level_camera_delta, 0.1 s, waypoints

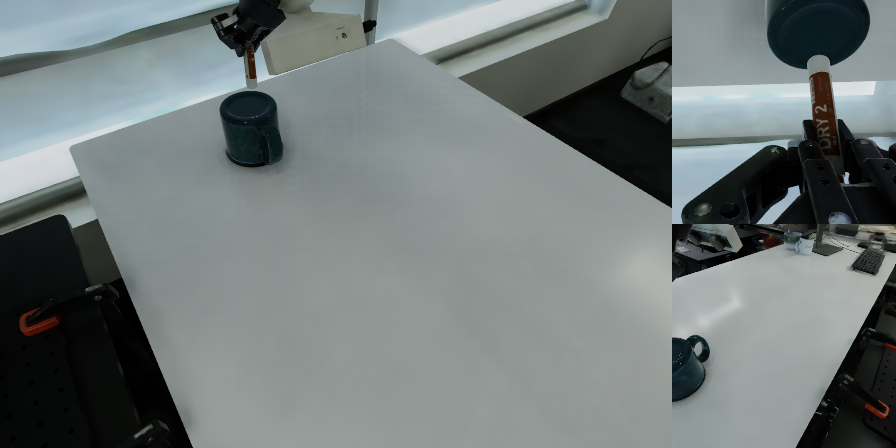R -130 312 628, -42 74 52, -80 -3 -60, 17. Camera 506, 1 75 66, 100 -2 0

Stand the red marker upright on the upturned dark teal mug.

R488518500501503498483
